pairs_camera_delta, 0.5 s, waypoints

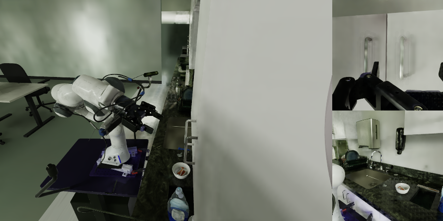R -28 50 572, 88 45 -13, 35 -45 82, 87. Camera 902, 0 -88 -47

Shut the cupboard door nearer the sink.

position x=+0 y=-1 z=-2 rotation rx=+0.1 ry=+0.2 rz=-0.2 grip=+1
